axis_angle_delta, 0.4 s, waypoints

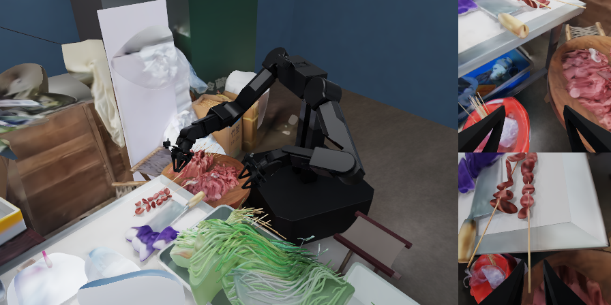R 637 96 200, 50 55 -67, 41 -83 -39, 21. L 391 265 190, 80 -15 -58, -19 -98 -1, 67. Camera 843 1303 1116, -29 -77 -56, -94 35 0

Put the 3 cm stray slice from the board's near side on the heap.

right position: -6.9 -3.6 3.0; rotation: -0.54 -0.09 0.84 9.2; gripper: 2.2
left position: 0.0 0.0 0.0; rotation: -0.62 0.49 -0.61 0.1; gripper: 6.8
